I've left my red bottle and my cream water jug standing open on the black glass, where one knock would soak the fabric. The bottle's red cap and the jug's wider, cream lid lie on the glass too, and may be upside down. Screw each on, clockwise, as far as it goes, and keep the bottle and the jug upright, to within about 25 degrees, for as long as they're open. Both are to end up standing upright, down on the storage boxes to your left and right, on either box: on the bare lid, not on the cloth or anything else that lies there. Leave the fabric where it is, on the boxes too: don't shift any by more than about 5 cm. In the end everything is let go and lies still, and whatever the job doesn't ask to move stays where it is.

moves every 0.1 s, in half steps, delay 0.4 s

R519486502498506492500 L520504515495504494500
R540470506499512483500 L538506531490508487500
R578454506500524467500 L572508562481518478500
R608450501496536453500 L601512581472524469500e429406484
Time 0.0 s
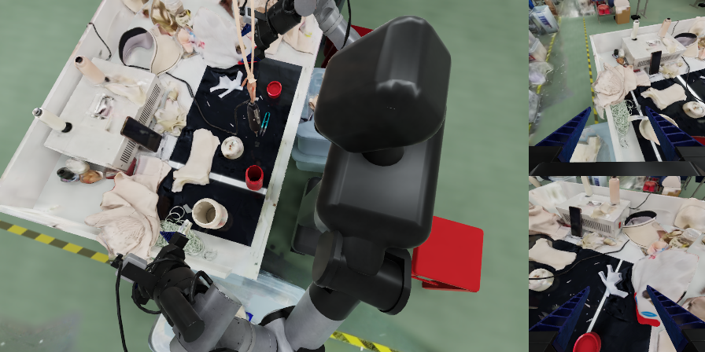C577 R482701415420560491488498599104e586677385 L430671239431559543553500585103e514672185

R604466492497536451500 L599510582471524469500e422390492
R595490481498534452500e518420544 L591514570471522471500
R564500482499522465500e522428534 L563508552480516481500
R542504490501512478500 L536502532489510490500e468448512
R522504495499506489500 L517502514496504495500e491462495
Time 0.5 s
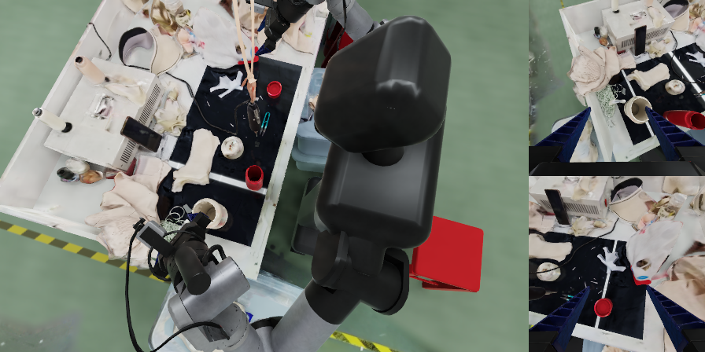C577 R503692415444583506515503599104e590666393 L450674254454580539565500576103e503658184

R505502498e508486503
Re508488503
hold
hold
hold
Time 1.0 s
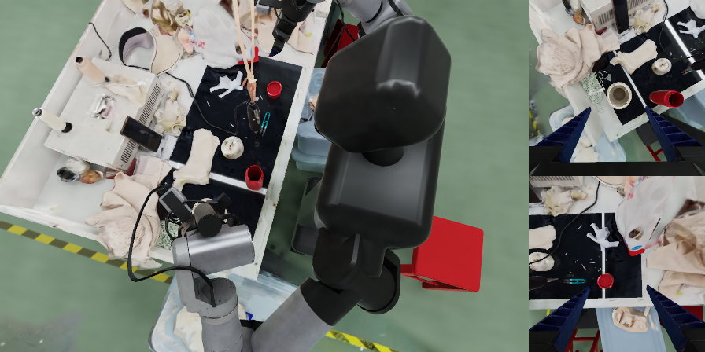C577 R512691412461591511527500596104e592655398 L460675262466588534571500571103e493646188

R503510497499500498500 L500502513502488495500
R503518492499500494500 L502506528504478489500
R502532486497498488495e503464512 L506516552507460481500e461476544
R501540484498496486495e501452517 L507522569510444474500e452474564
R509550485497496484494 L506522576509440472500
R507550481495496485500 L509522577509440472500
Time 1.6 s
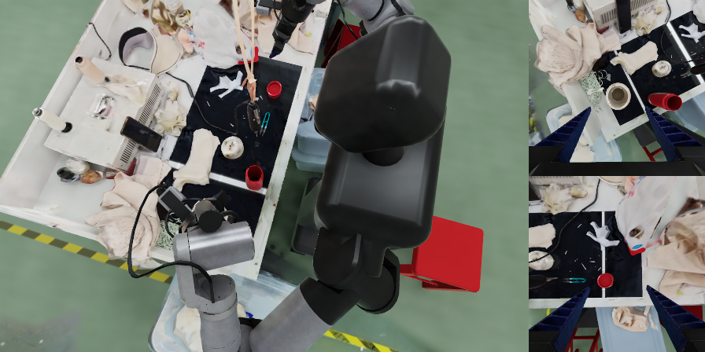C577 R513693412462592511527500596104e593653399 L460676264466588533566497575103e491646191

R502548481497496484500e477474513 L510522579509440472500e469490580
R501546482497496484500e475470513 L509522577509440472500e475484571
R503546483497496484500 L506522576509440472500
R502548481496496486500 L507522578511438471500
R502546481496496486495 L508522575511438471500
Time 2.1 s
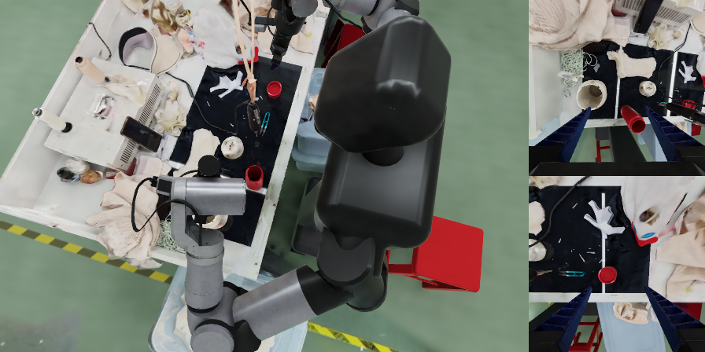C577 R514704407474596507524500597096e590648401 L463681283473593525514478597103e481645209

R502546481498496486495e468506502 L508522575511438471500e494488555
R501546482499496487500e468506502 L509528577511438471500e496486548
R501548484499496487500 L505532574509440472500
R501544482497496488500 L512560574508440470500
R501538484497496488500 L515582570509438472500
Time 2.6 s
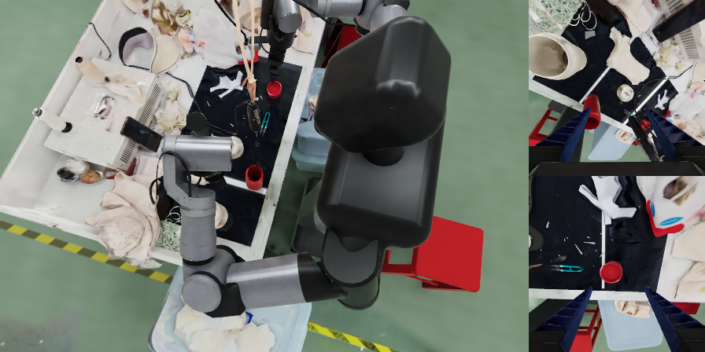C577 R515717402488599503521500598093e583647403 L465687304485596523451473583103e477646228

R500526491498498492500 L519612555507446473500e522558525
R499516494e487492501 L519626546509454476500e527566516
R499506498e494484505 L518624534506460480500
L520614530504466480500
L512580521503476488500
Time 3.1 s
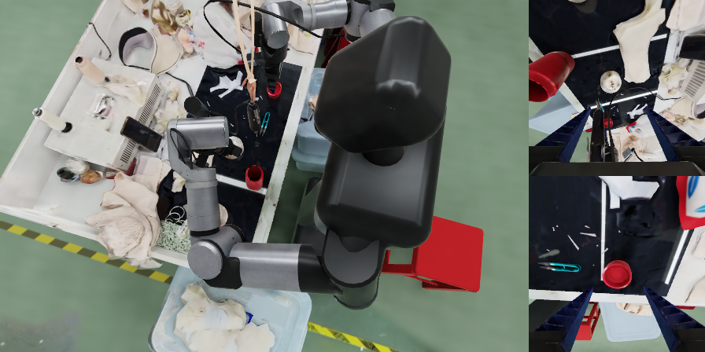C577 R515728398499600500517500598092e576652402 L468701324496596527409485538103e479651240

L509552511500486491500
L504522505500492496500
Re495490504 L502508499
Re495490504
hold
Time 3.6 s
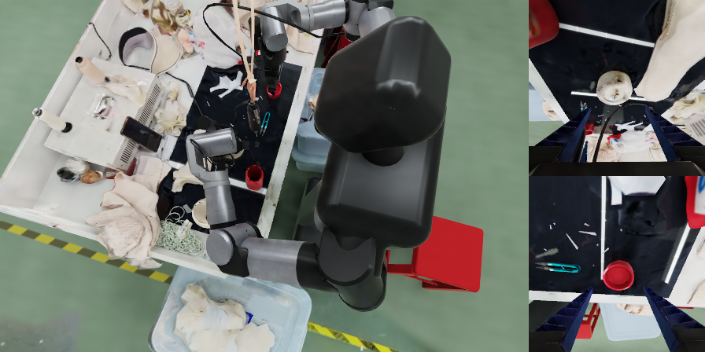C577 R515729397500600500517500599092e575651402 L471727333501595532400498508103e486665244

hold
hold
R498516501 L508524503
R498532501 L511544506
R500542500 L512556503
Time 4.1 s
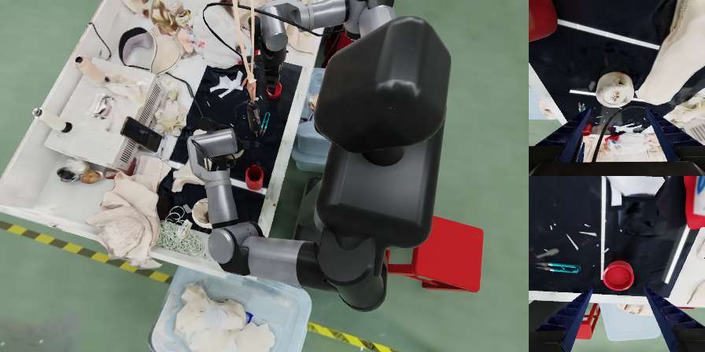C577 R515729397500600500517500599092e574650402 L471729333502595532400500506103e487666245

R501546502 L504554505
R504542500 L503540501
R504538500 L502524499
R503526501 L500512500500500500460
R504516500 L503504501500500500460
R503508501499500498460 L502502499500500500460e494492501
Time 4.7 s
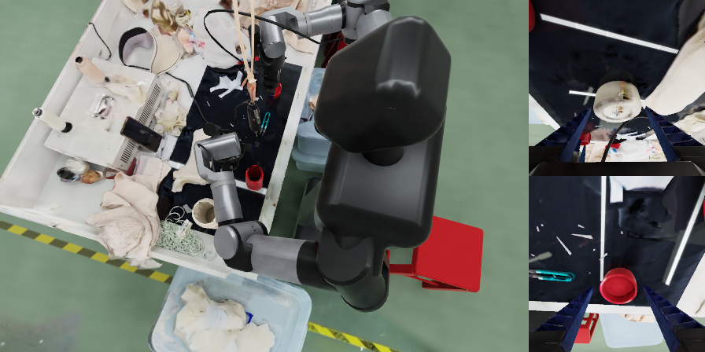C577 R514738398499600500517500599092e573654401 L473739334502594533400500506103e490669246

R502504499499500498460 L502502499500500500460e494490501
R500502500500500500460 L503502501498502501460
R502502499500500500460 L503500501498502501460
R502500499500500500460
R502500499500500500460
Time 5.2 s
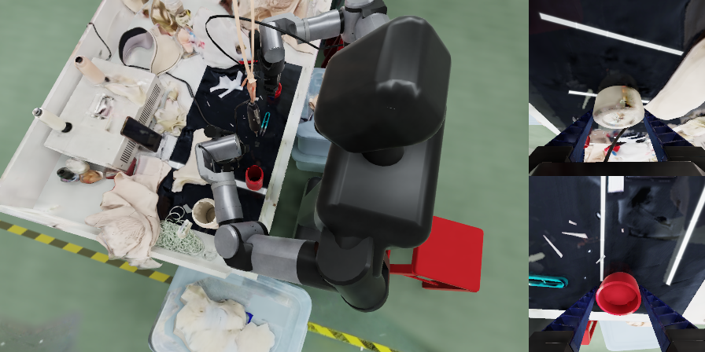C577 R515743398500600500517500599071e573656400 L473742334501594533400500506084e490670246

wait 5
R502476499497502497490 L498484490
R505450498494504496490 L495466478
R509404496487514495490 L485422467
R521374488478520490490 L484386461503502501490
R533382481467532484490 L482362466503504503490
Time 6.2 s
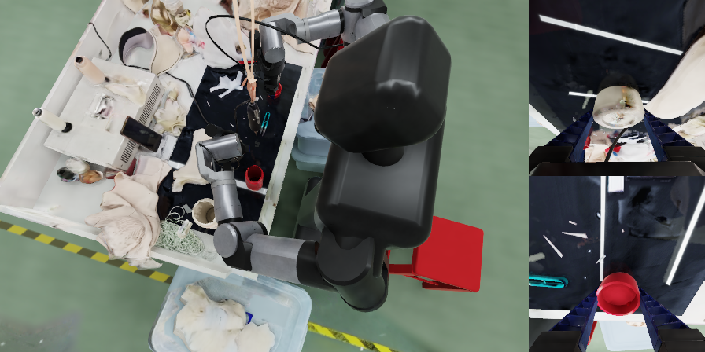C577 R516742397501600499517501598064e573655400 L473741334502595532400499507084e489668245

R548404465455544479490 L486356469503506503490
R556416463451548474490e522448510 L484356461503508503490
R556418463451548474490e526444510 L480364447502506504490e478448466
R550426460453550473490 L472390418502506504490e485456439
R541432450453548473490 L471412397503508503490
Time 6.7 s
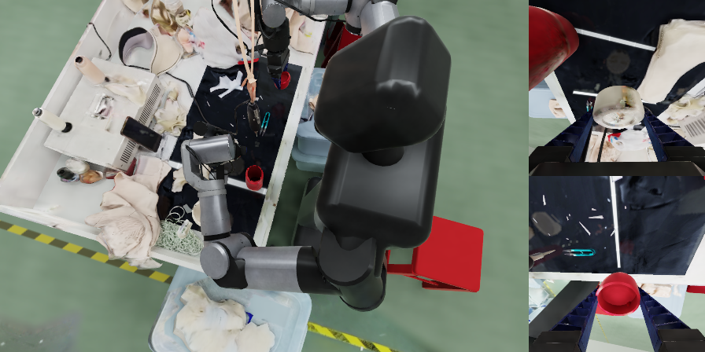C577 R523717391510596474538520590064e575644404 L472717324504595531400501508084e483660236

R527438444453550475490 L464444373501506502490
R517444437456552476490e547456496 L464468367501506502490
R504452428458552475490e548448494 L466482373501504502490e527464386
R497462420458552471490 L469484384501504502490e532458397
R485464410457554473490 L475490417
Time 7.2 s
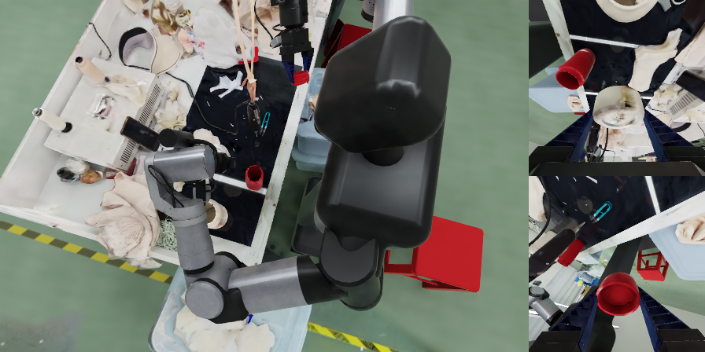C577 R536694376506566425582540541064e585634405 L466688299506595531401500517084e479647218

R479466406460554474490 L484494450501500502490
R473466393461550476490 L492494477
R466464382458548480490e591546454 L493496494e503478488
R459464371463532486490e568570460 L496496500e502476490
R450464367470518496490 L495496498
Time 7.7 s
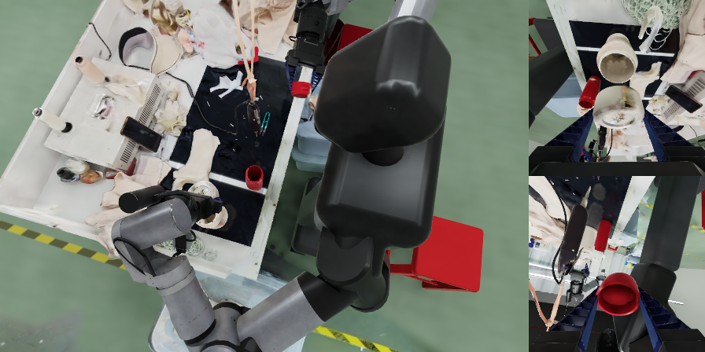C577 R532683354473534410595523480064e599629401 L460685274507595531402500521084e485640198

R446468367477504502490 L496498500
R447474366481494506490 L496496500
R450476376484492509490e437608498
R454478385484490509490e427606489 Le502482495
R466482421491492509490 Le501480493
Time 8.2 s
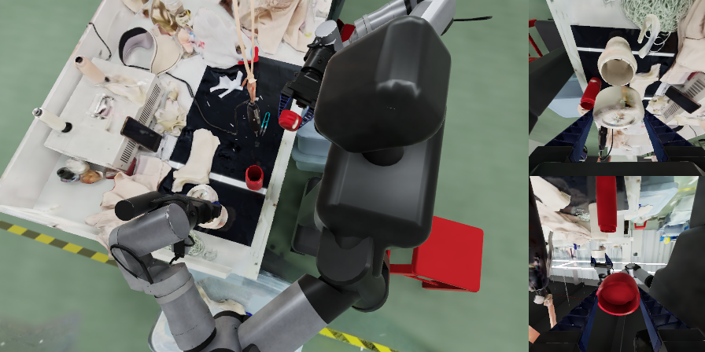C577 R520676325451514414587501451064e610639395 L460685273507595531402500521084e485637195

R480490452495496504490
R491496480
R499496494
hold
hold
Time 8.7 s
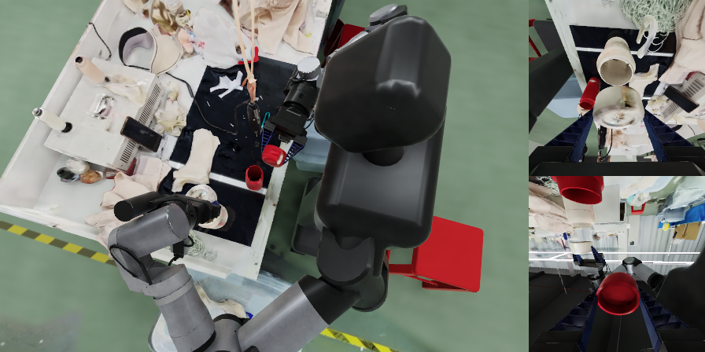C577 R509672298456501410590500456064e596660394 L459685273506595531402499521084e486636195

hold
hold
hold
L498514486
L497530469
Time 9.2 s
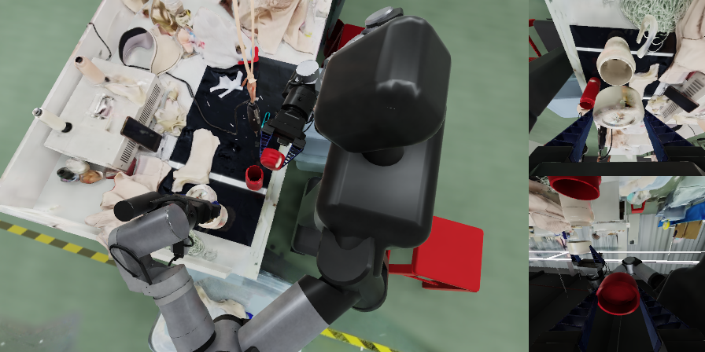C577 R509672296456500410590500456064e594662394 L459685273506595531402499521084e486635194

L498544461
L497550464
L500542480
L501530493
L502520499
L504514500
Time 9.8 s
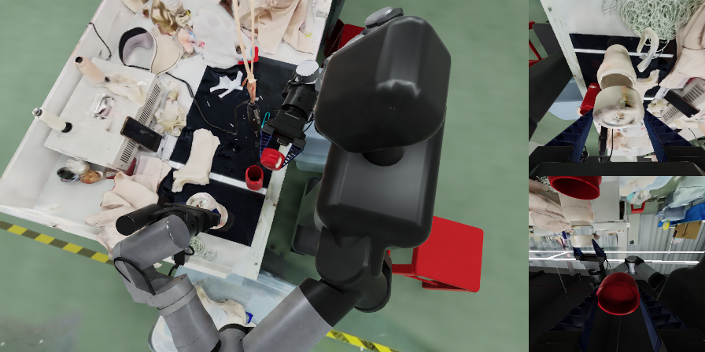C577 R509672296456500410590500456064e594662394 L458691268506595532402499521084e489636190

L503508501
L501504502
hold
hold
hold
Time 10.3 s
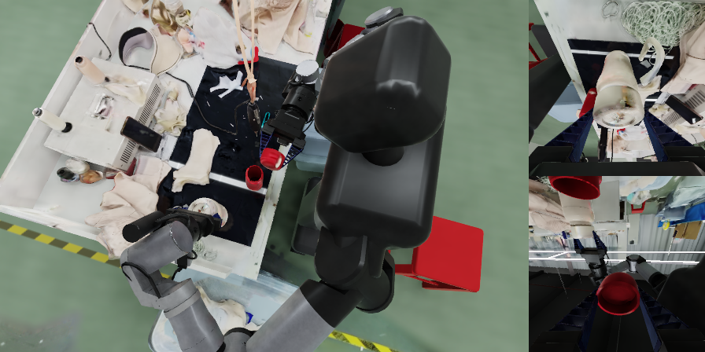C577 R509671296456500410590500456064e594662394 L458697266506595532402499521084e490639188

L500506500
L500510500
L502510499
L502510499
L501508497
L500506496
hold
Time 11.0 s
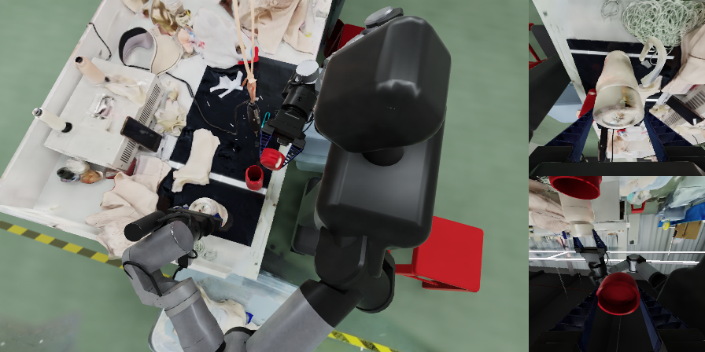C577 R509671296456500410590500456064e594662394 L458698266506595532402499521084e490639189

hold
hold
hold
hold
hold
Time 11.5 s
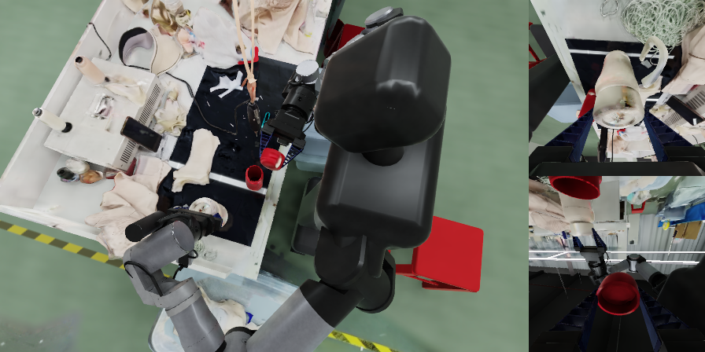C577 R509671296456500410590500456064e594662394 L458699266506595532402499521084e491640189

L500500500
hold
hold
hold
L500500500500500500520
L500500500500500500520
L500500500500500500516
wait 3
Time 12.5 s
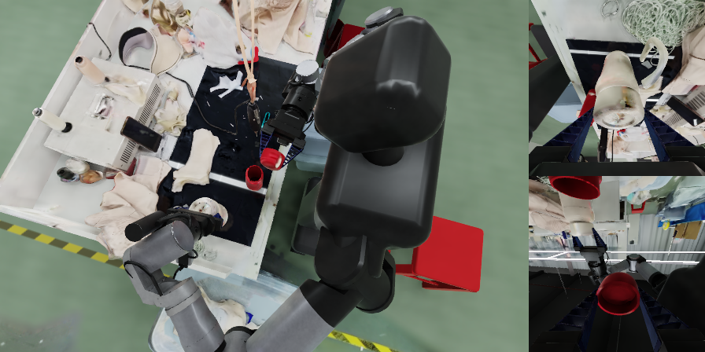C577 R509671296456500410590500456064e594662394 L458699266506595531402499521094e490640189

hold
L499478503
L499460503
L504426505510506508500
L517402508517514512500
L534426517531528525500
L548458524544538535500
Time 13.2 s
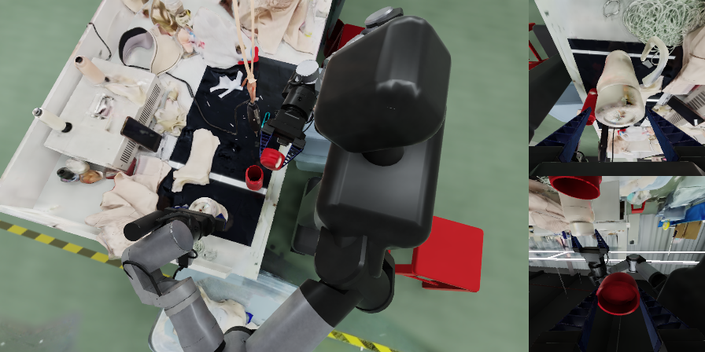C577 R509671296456500410590501456064e594662394 L459697266507595531402500521102e491639188

L561478518545538532500
L560478521545538532500e584522444
L560482521545538532500e575564461
L561480523547538531500
L558482522547538531500
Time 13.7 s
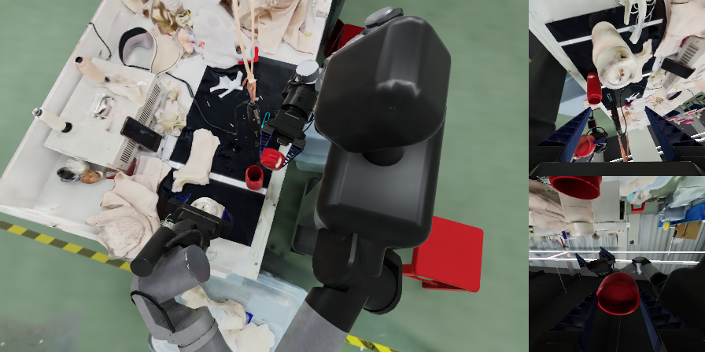C577 R509671296456500410590501456064e594662394 L466679271498582557412471539102e502634177

L558484522548540533500
L556488523548538533495
L555492523549538530495
L556496523548540529494
L555496523547538531500
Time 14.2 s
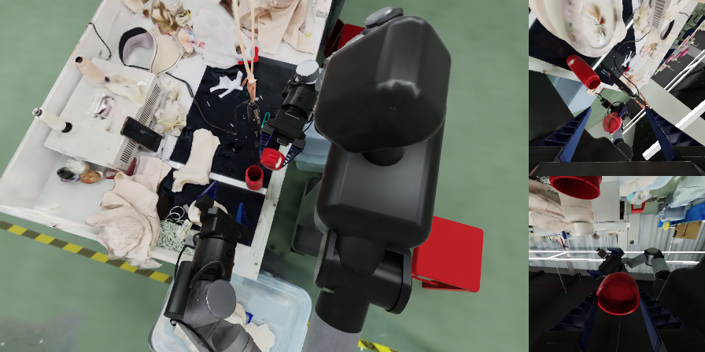C577 R509671296456500410590501456064e594662394 L482674277505550587446428544102e520652171

L550496523545536530500
L547498520541534527500
L531498515528524518500
L518498510517514508500
L508498503509506505500
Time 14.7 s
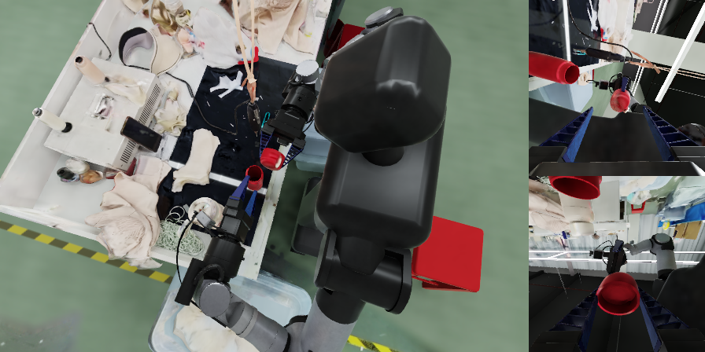C577 R509671296456500410590501456064e594662394 L497672283530513595487402517095e526675183

hold
hold
hold
L507500516
L515500533
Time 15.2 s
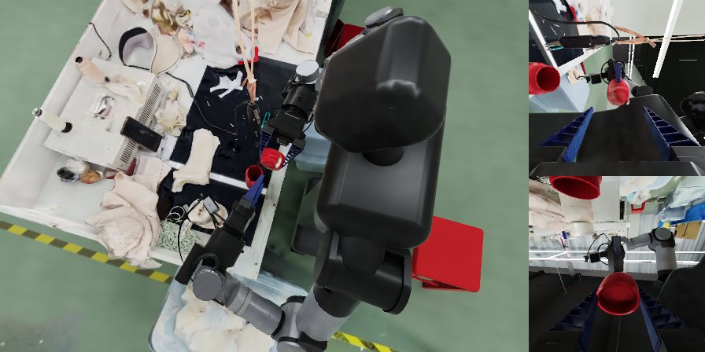C577 R509671296456500410590501456064e594662394 L503672285543500590500400500095e524683192

L524498544
L525498546
L524498542
L521498537
L516498526
L509498516
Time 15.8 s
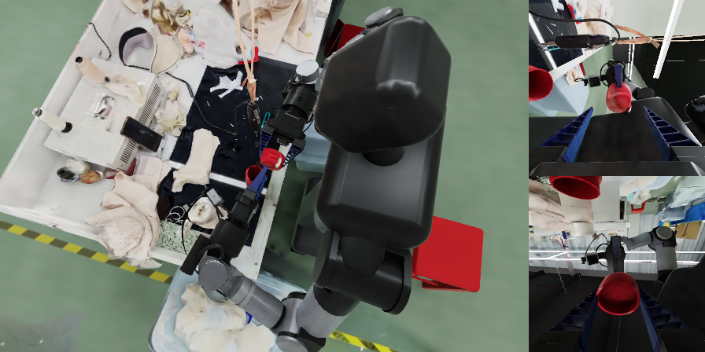C577 R509671296456500410590501456064e594662394 L506672292543500590500400500095e525684194

L503498507500500500460
L503498503500500500460
L503500501500500500460
L501500502500500500460
L501502502498500501460
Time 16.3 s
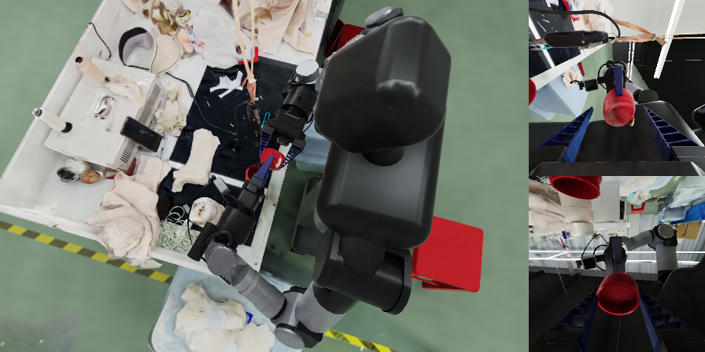C577 R509671296456500410590501456064e594662394 L509672299543499590500400499087e525686197

L503502501498500501460
L503500501500500500460
hold
hold
hold
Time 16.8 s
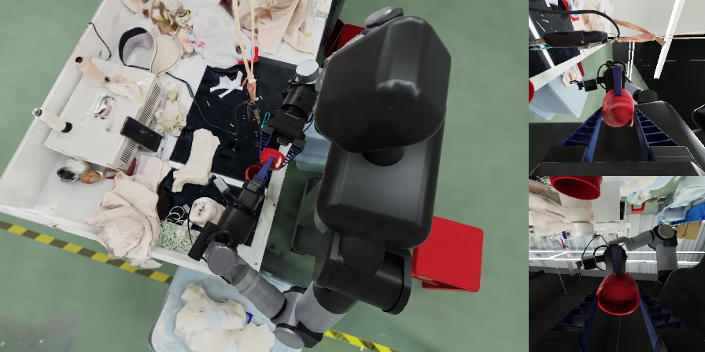C577 R508672296456500410590501456064e594662394 L510672299543500590500400499057e525686197

hold
R500500500500500500528
R500500500500500500528
R500500500500500500523
R500500500500500500505
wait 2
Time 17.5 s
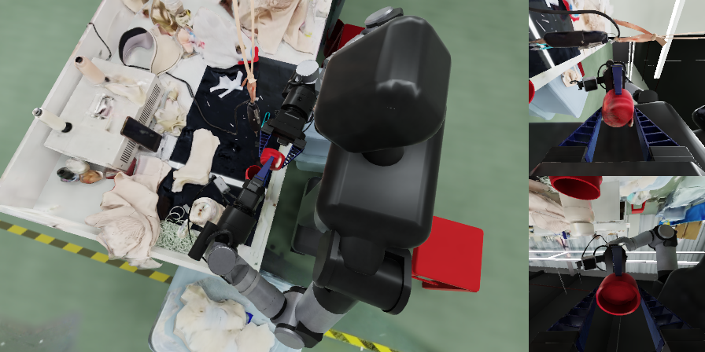C577 R508672296456500410590501456078e594662394 L510672299543500590500400500057e525686197

hold
R506500513
R511500524
R519510546 L477496488491498504490
R526516563504502498500 L456490476482496508490
R512546550515510489500 L418478456464492517490
R498570529523514483500 L394472441450488521490
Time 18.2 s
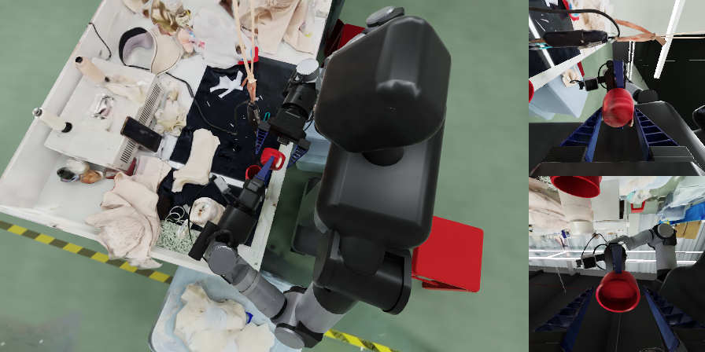C577 R509671298456500410590501456091e596661394 L510672299543500590500400499057e523685196

R494576516523514483505 L418484465444474512490
R493578508523514483505 L455506492441462501490
R494578505523514483505 L499520512443462495490
R494576505523514483500 L519528527446458492490
R494576505523514483500 L531532530447458489490
